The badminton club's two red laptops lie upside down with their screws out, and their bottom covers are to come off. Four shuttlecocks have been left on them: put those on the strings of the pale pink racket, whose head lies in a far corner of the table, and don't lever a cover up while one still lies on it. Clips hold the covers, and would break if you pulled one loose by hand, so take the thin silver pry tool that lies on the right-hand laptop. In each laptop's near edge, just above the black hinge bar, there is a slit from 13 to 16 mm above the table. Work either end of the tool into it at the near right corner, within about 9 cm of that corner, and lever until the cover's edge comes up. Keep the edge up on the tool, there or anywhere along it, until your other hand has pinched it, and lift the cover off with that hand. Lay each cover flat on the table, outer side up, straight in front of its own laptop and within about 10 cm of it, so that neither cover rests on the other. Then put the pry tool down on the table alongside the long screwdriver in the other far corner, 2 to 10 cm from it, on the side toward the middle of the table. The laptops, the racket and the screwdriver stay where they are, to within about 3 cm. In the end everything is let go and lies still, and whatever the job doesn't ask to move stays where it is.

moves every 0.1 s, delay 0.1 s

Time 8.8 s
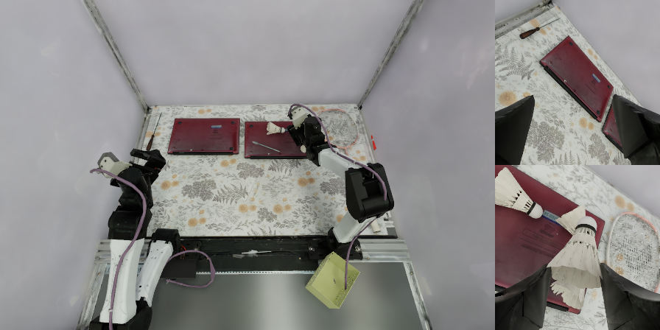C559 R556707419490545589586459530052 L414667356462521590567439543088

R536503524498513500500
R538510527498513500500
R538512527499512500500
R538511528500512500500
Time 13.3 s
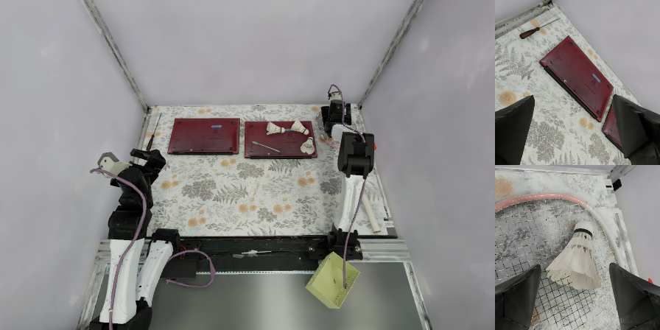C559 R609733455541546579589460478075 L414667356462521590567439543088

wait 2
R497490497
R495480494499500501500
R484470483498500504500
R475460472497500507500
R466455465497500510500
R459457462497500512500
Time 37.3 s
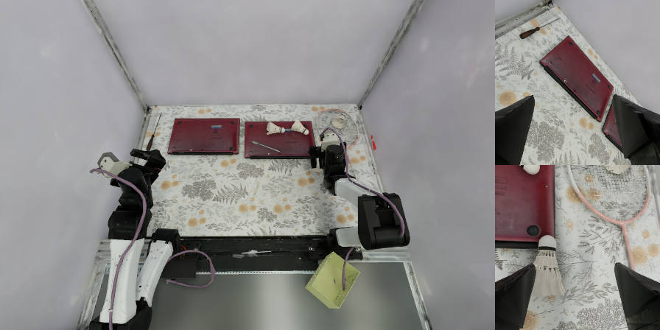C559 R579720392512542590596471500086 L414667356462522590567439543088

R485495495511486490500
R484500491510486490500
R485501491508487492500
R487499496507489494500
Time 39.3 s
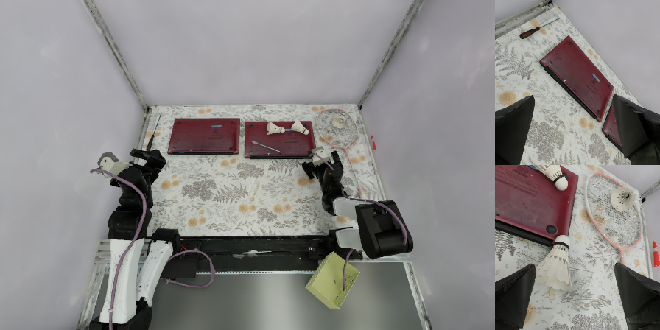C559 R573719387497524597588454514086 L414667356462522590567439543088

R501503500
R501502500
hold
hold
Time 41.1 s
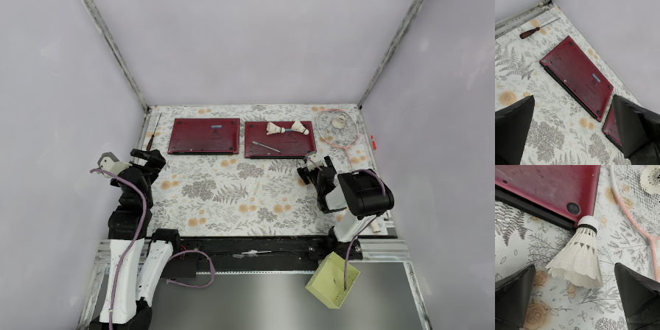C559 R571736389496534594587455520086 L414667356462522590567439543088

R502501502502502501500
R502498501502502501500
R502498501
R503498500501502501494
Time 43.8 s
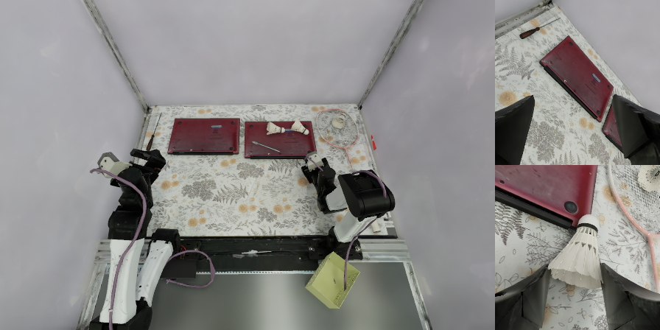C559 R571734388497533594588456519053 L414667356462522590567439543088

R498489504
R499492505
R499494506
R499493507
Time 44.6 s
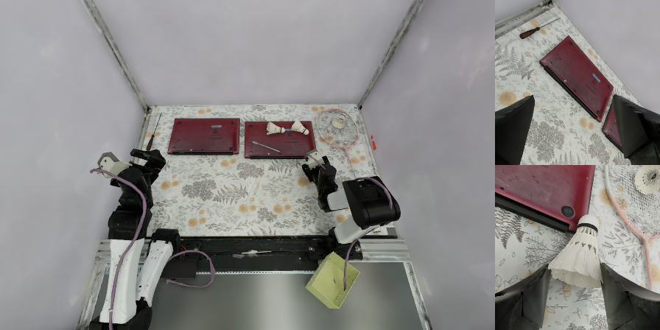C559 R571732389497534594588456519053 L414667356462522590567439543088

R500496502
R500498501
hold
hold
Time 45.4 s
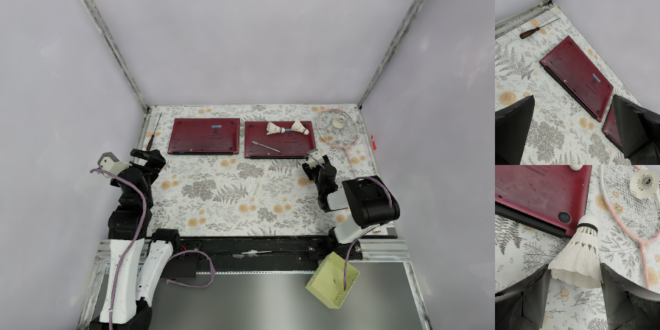C559 R571730389497531595588455517053 L414667356462522590567439543088

hold
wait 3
R509495508498501500500
R518489517497503500500
R526483527497505501500
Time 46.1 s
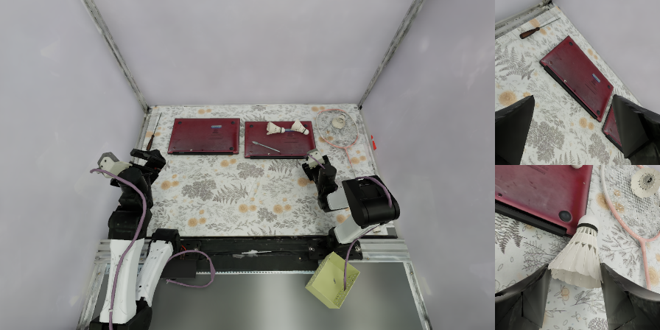C559 R573731391499533594588456517053 L414667356462522590567439543088

R530478531498505501500
R528482529496504501500
R517492517495501501500
R517495518494500501500
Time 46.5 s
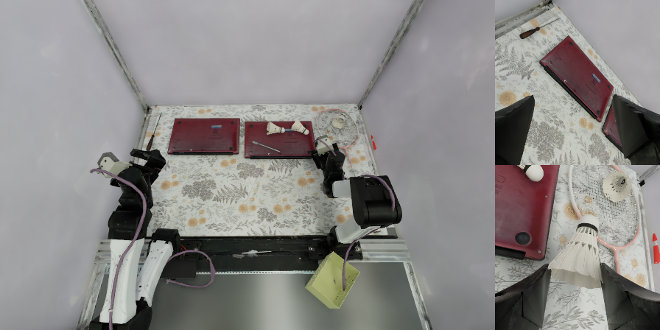C559 R584723401508532594589456507053 L414667356462522590567439543088

R519497520494501501500
R527494527494502501500
R521496521495502501500
R520499520494501501500
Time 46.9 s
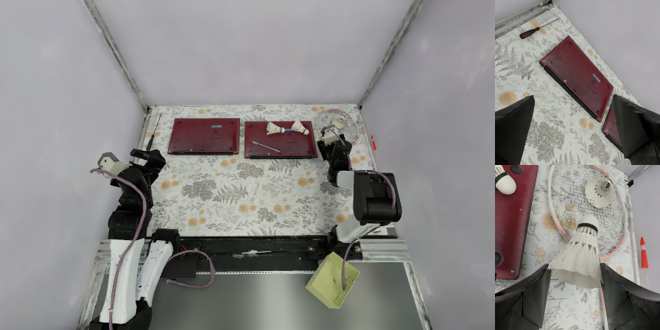C559 R592719409512534593590456504053 L414667356462522590567439543088

R521501520493501502500
R527497527494502502500
R523498521495502502500
R521500520495502502500
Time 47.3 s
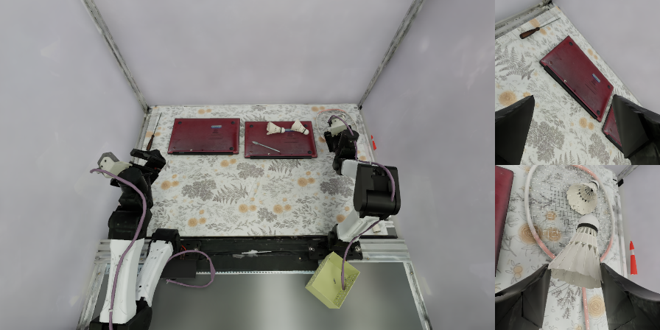C559 R600716416517537592590457501053 L414667356462522590567439543088

R521503522494502502500
R527502528494503502500
R532507529494505502500
R532515527494505502500
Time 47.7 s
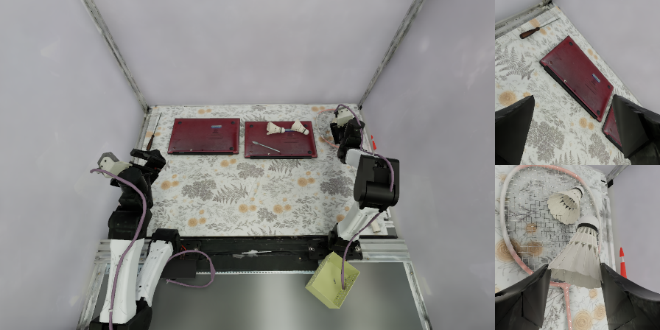C559 R607715425521539590591458498053 L414667356462522590567439543088

R528521524493505502500
R524527521494504502500
R519526516495503502500
R516522513497503502500
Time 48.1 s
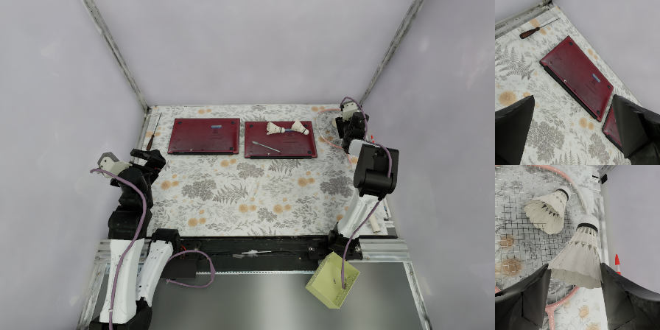C559 R614723433524544587591459496053 L414667356462522590567439543088

R514517510498503501500
R511512509
R509510507
R508508506
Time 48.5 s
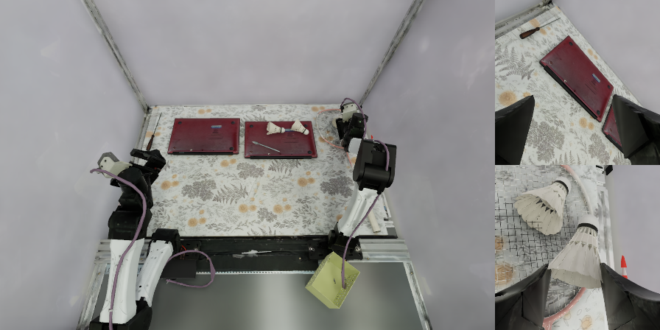C559 R616729435524547585591459497053 L414667356462522590567439543088

R508506506
R508504506
R508502507503502500500
R508502507503502500500
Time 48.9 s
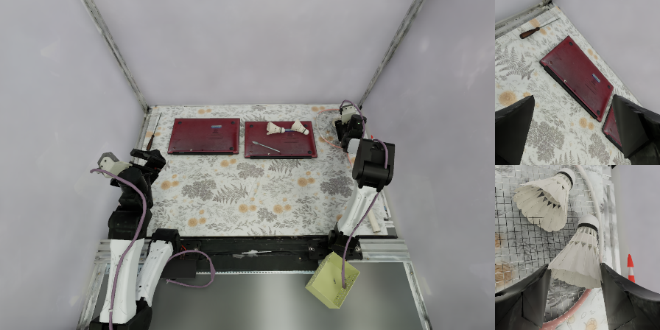C559 R617733435524548584591460497053 L414667356462522590567439543088

R508500507503502500500
R507498506503501500500
R507496505503501500500
R507495505503501500500
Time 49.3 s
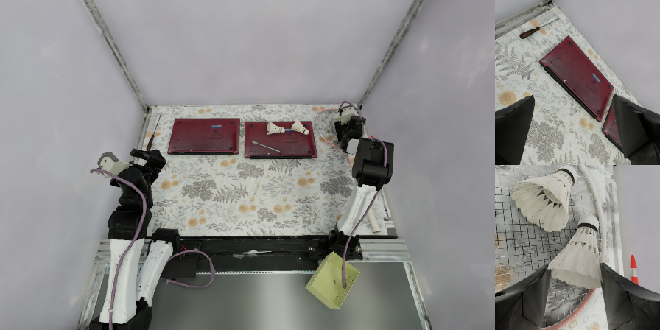C559 R617734436524548584591460497053 L414667356462522590567439543088

R507495505
R506495504
R505496504
R502498502
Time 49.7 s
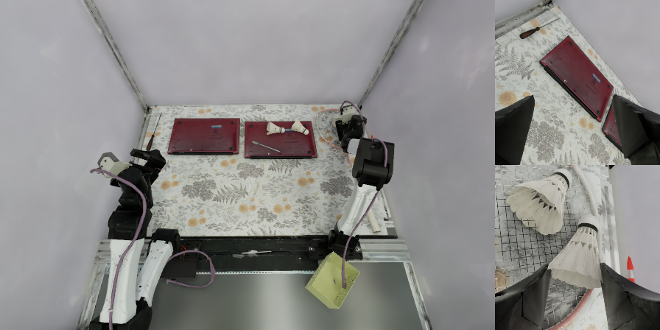C559 R619733436525547585591459495053 L414667356462522590567439543088

hold
hold
hold
hold
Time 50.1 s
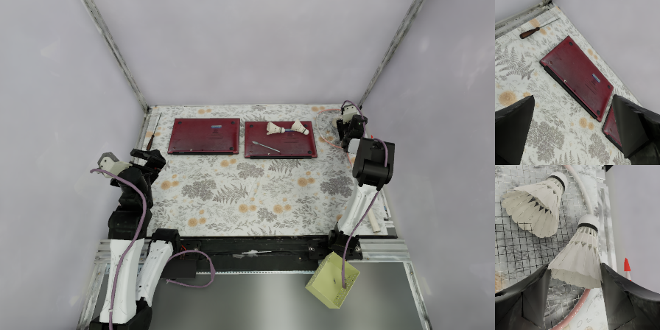C559 R619733437526546585591459495053 L414667356462522590567439543088

hold
R499501500500500501519
R499501500500500501519
R499501500500500501515
hold
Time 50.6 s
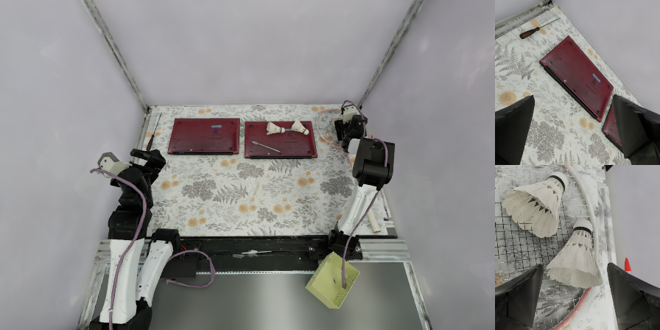C559 R619733437526546585591460494071 L414667356462522590567439543088

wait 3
R499491501
R498481503499499500500
R487472505499494500500
R476465504498489501500
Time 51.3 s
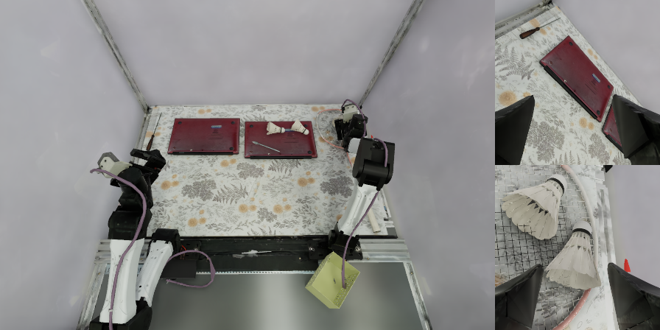C559 R619731438526546585591460494071 L414667356462522590567439543088

R463466502498483501500
R451464501498479502500
R452464502500479501500
R449470502500478500516
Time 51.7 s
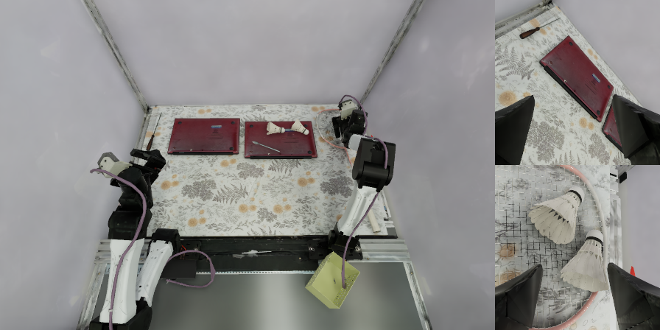C559 R610727439512549586593464508071 L414667356462522590567439543088

R449475500499477500516
R453479499499479500511
R450478499500478500500
R448476499501477501500
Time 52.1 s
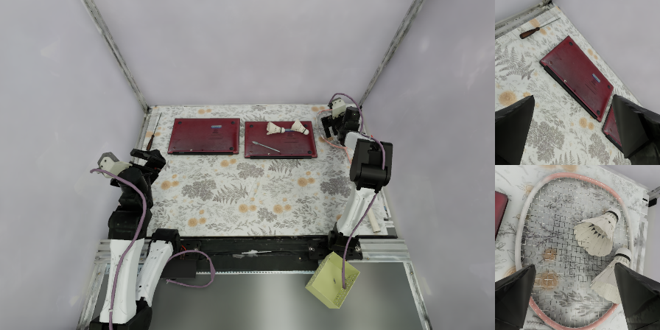C559 R597726440496552585591466525086 L414667356462522590567439543088

R452475499501478500500
R449474499502477501500
R447475498501476501500
R451477497501478501500
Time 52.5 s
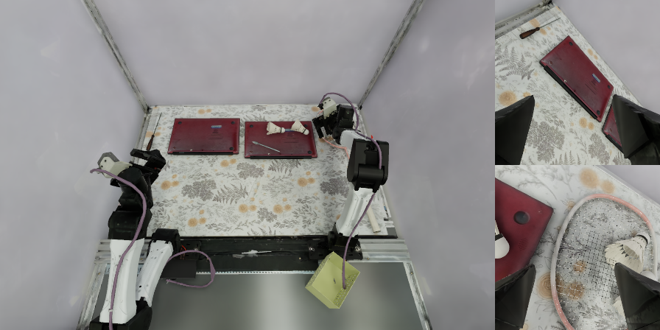C559 R585725440479553583586469541086 L414667356462522590567439543088

R448478497501477501500
R447481496500477501500
R451485495500478501500
R449489494499477501500
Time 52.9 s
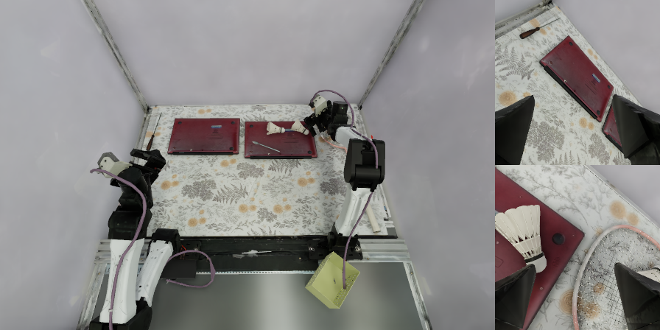C559 R571720442464551578577470556086 L414667356462522590567439543088

R447495492497476501500
R452500492496478501500
R449505491495477502500
R448508489494476502500
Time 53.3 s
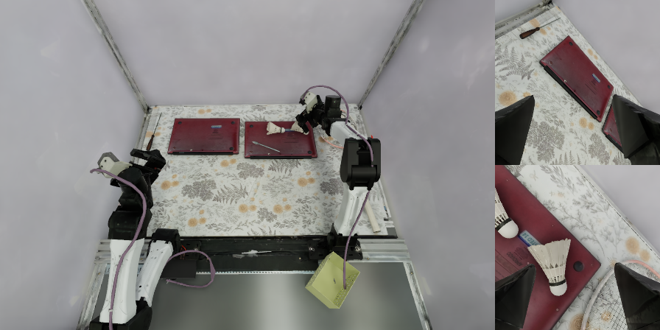C559 R558716443450549571567470568086 L414667356462522590567439543088

R452508489494478502500
R449507488495477502500
R448506487495476502500
R452506487495477502500
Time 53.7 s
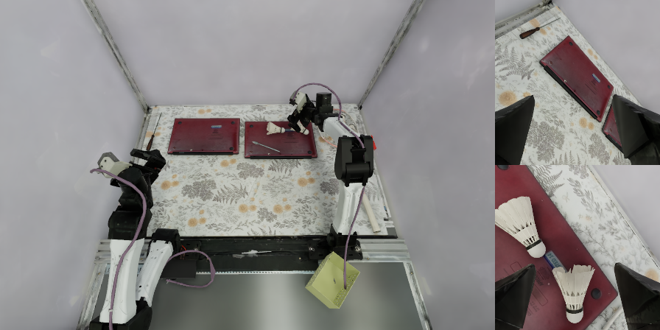C559 R545717444437549560554473580086 L414667356462522590567439543088

R454509487495478501500
R459513485494479501500
R463514485494481501500
R467513485494482502500
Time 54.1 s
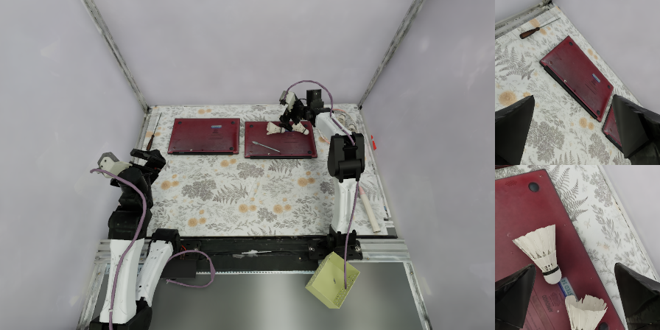C559 R534718445427549548540474588086 L414667356462522590567439543088

R476511484495486501500
R479508484495488501500
R481507485496489501500
R481505487496489502500
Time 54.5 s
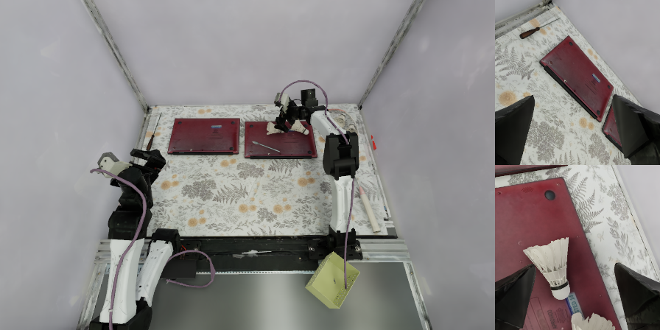C559 R529720444424550541533476591086 L414667356462522590567439543088

R481507487496489502500
R482509486496490501500
R482508485496490501500
R482507485496490501500
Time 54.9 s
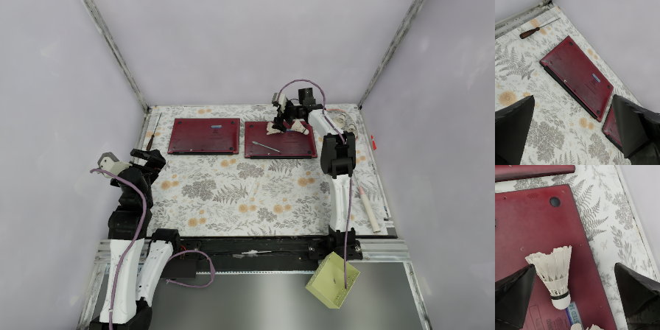C559 R526721444422550537529476593086 L414667356462522590567439543088

R484505486496491502500
R488504486496493502500
R491504486496494501500
R492504487496494501500
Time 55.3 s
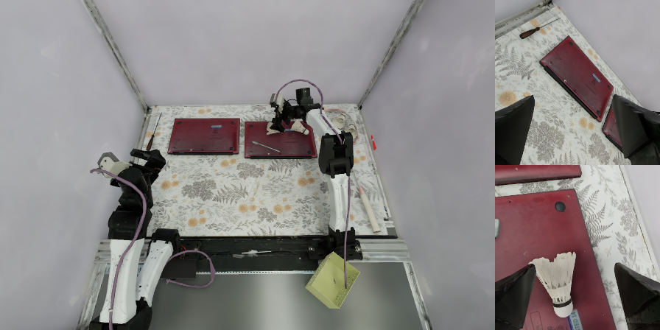C559 R524721444420549535526476594086 L414667356462522590567439543088

R492504487496494501500
R492503487497495501500
R493504488497495501500
R494503491498497501500
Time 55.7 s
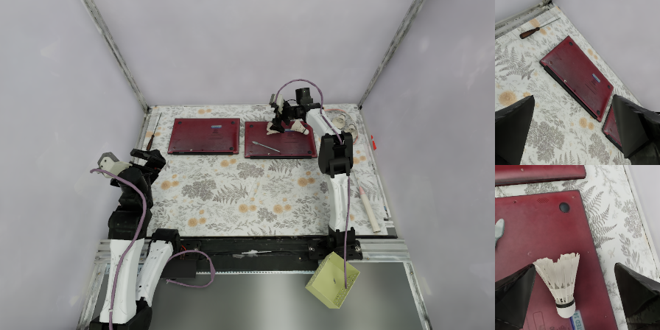C559 R523721442419549532523478595086 L414667356462522590567439543088

R497503493
R500503496
R501503498
R502501499
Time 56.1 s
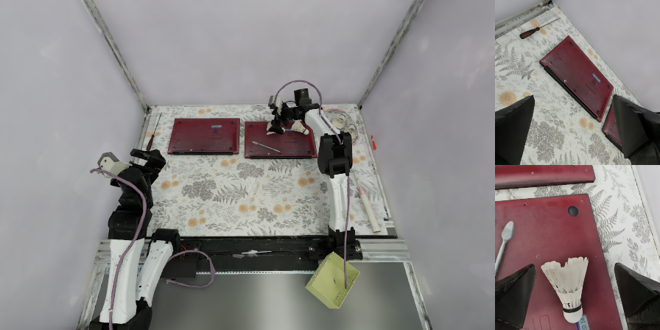C559 R522723440418550529521480596086 L414667356462522590567439543088

R502497501
R501497501
R501495502
R501494503
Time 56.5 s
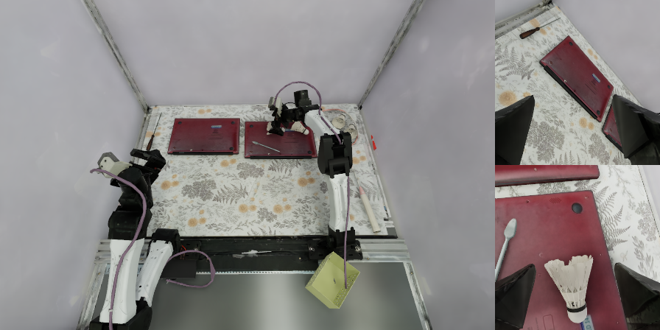C559 R522724440418550528521481596086 L414667356462522590567439543088

R501493503
R501493503
R501494502
R501494502
R501495502
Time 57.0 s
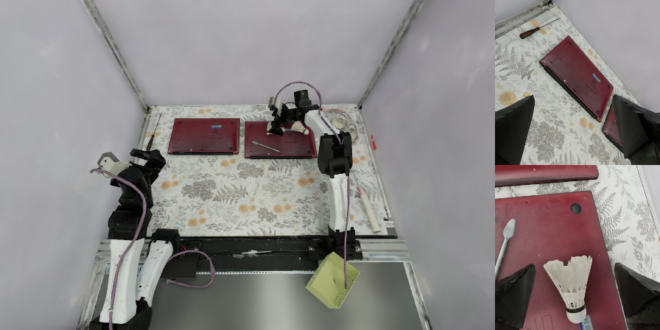C559 R522724440418550529521480596086 L414667356462522590567439543088

R501495501
R501495501
R499503501500499500500
R498511500501498500500
R498511500
R497517501
R497522500
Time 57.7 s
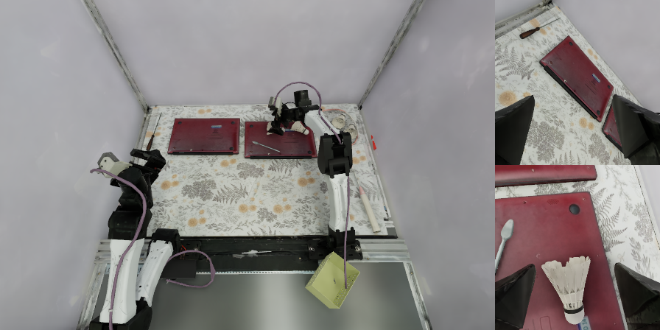C559 R522724441418549529521479595086 L414667356462522590567439543088

R496525500
R496528499
R496527498498498499500
R495529498497498499500
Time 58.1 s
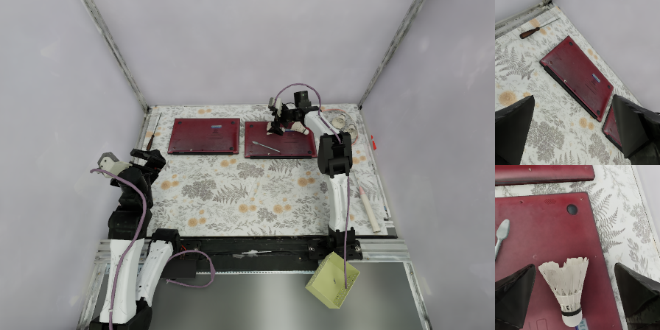C559 R522724442418548530521477595086 L414667356462522590567439543088

R495532497496498499500
R494535497496498499500
R494536497496498499500
R494537496495498499500
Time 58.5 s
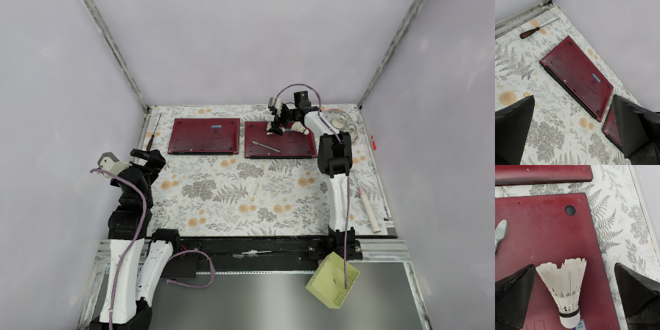C559 R521725442418548531521475595086 L414667356462522590567439543088

R495536495495498499500
R496535495495498499500
R496534495495498499500
R496533495495498499494
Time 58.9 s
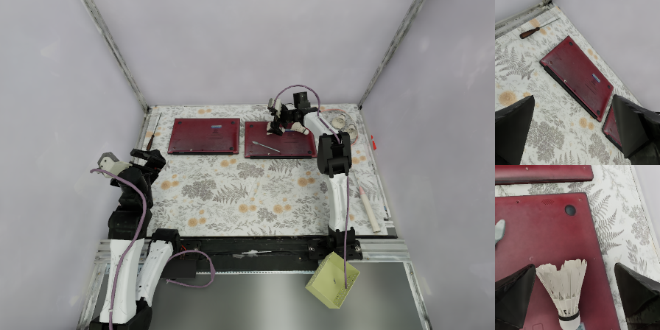C559 R521726442418547531521475595086 L414667356462522590567439543088

R496533494495498499494
R496532494495498499488
R496530494495498499488
R497520495496499499488
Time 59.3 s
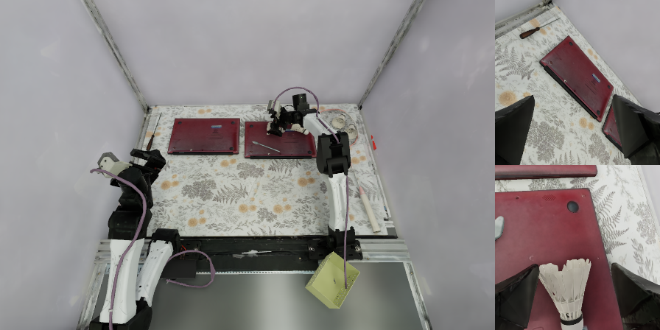C559 R520732442418549529520478595073 L414667356462522590567439543088

R498507497498499500488
R500496499500500501488
R500494500501500501488
R500494500501500501488
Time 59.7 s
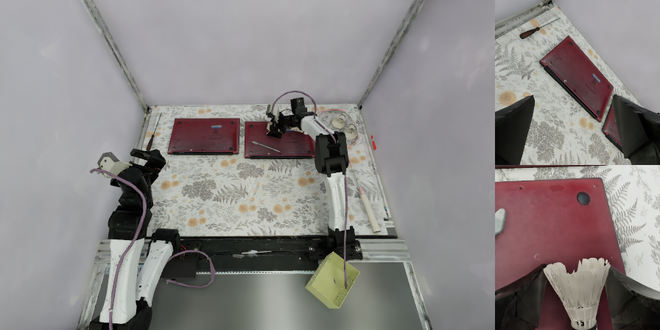C559 R520736441418550527519480596057 L414667356462522590567439543088

R500493501501500500488
R501493502501500500488
R501493502501500500488
R501493502501500500494
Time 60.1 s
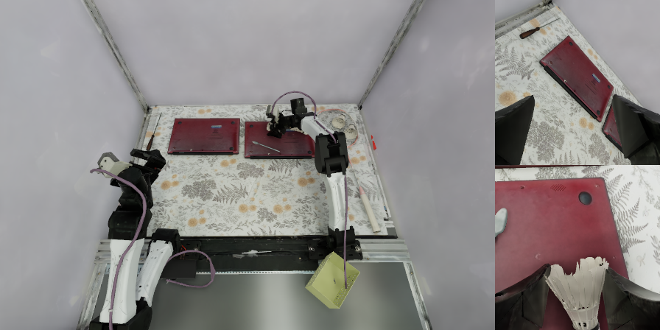C559 R520736440418550527519480596052 L414667356462522590567439543088

R500493502501500500494
R500493502501500500494
R501493502501500500504
R501494502
